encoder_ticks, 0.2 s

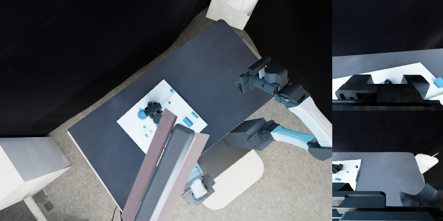R joints -1 72 71 -42 1 0, 332 -255 231, 74 -2 -67, -2 -100 0, 74. L joints -9 127 64 42 0 0, 552 166 17, 93 -14 -34, -15 -99 0, 25. Camera 355 200 1075, 10 -8 -99, -62 -78 0
2039,2862,2861,1567,2054,2051,74,1950,3489,2780,2528,2047,2045,25

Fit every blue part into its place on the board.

2039,2862,2861,1567,2054,2051,74,1950,3437,2832,2384,2047,2045,26
